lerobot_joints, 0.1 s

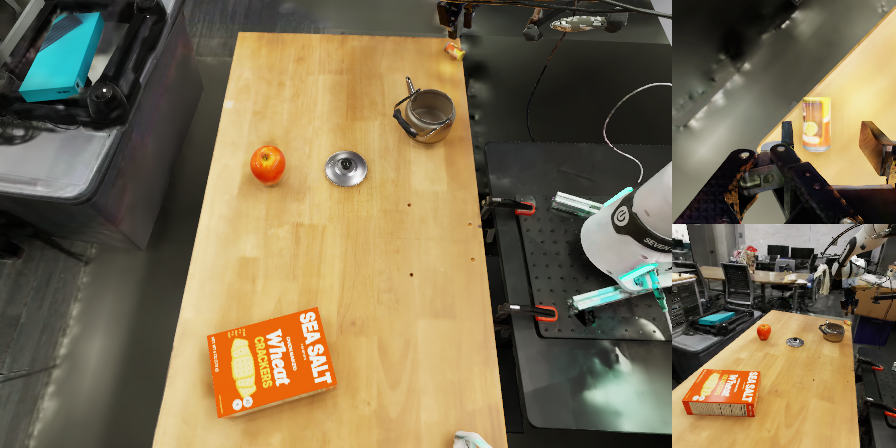R joints -38 45 -28 -94 16 118 -27, 272 -549 76, -21 19 -96, 70 72 -1, 49. Camera 517 366 809, 3 -44 -90, -100 -6 0
{"j1.pos": -37.9, "j2.pos": 44.7, "j3.pos": -28.2, "j4.pos": -94.0, "j5.pos": 16.3, "j6.pos": 118.1, "j7.pos": -26.8, "grip.pos": 59}

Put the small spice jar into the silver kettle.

{"j1.pos": -39.0, "j2.pos": 45.2, "j3.pos": -27.5, "j4.pos": -92.6, "j5.pos": 17.3, "j6.pos": 118.1, "j7.pos": -28.0, "grip.pos": 59}
